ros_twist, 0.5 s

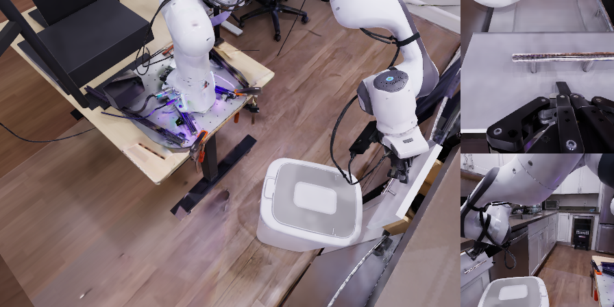R 729 149 -79, 61 0 -80, 0 100 0, 0. Camera 516 -398 626, -30 34 -89, 75 66 0

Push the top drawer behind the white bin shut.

twist: {linear: {x: 0.037, y: 0.000, z: -0.001}, angular: {x: 0.00, y: 0.00, z: 0.00}}
gripper: {position: 0.000}
